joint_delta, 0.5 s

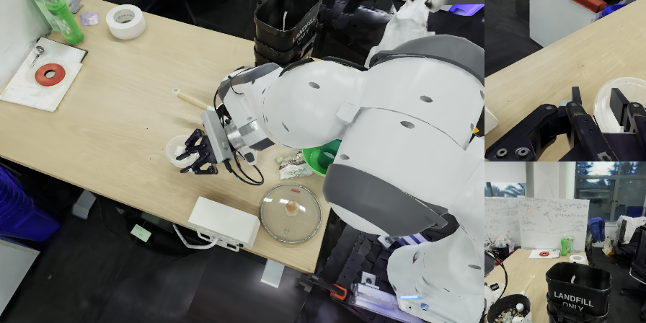R joints 24 42 -29 -119 120 118 22, 656 85 64, 58 65 -49, 80 -58 17, 36. Camera 307 313 846, 25 -37 -89, -83 -56 0

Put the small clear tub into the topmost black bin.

R496503505506499509502464
